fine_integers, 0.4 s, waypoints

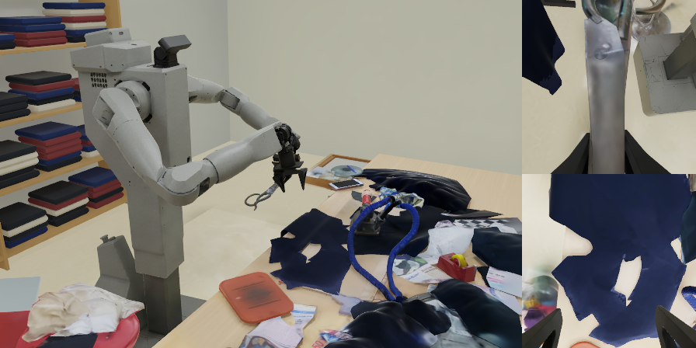R 609 -6 209, 23 2 -97, 97 5 23, 73. L 450 303 91, -7 -66 -74, -99 10 1, 25. Base. Camera 1086 -1628 881, -33 88 -34, 94 35 0
60927,-595,20938,20443,21575,2557,7289,45033,30335,9119,16902,-18686,6403,2476,0,0,0

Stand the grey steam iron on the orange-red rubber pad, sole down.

60901,-582,20933,20436,21572,2566,7452,44939,30376,9050,16900,-18679,6395,0,1336,368,49
